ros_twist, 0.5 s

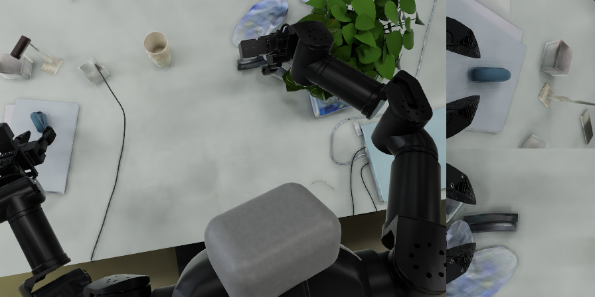R 612 -160 65, 27 18 -95, 96 0 27, 59. L 502 579 55, 71 6 -70, 9 -100 1, 57. Camera 156 48 1130, 17 -3 -98, -18 -98 0

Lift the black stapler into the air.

right_twist: {linear: {x: 0.000, y: 0.000, z: 0.000}, angular: {x: 0.00, y: 0.00, z: 0.00}}
right_gripper: {position: 0.060}
left_twist: {linear: {x: -0.009, y: 0.000, z: 0.024}, angular: {x: -0.01, y: 0.00, z: 0.00}}
left_gripper: {position: 0.061}
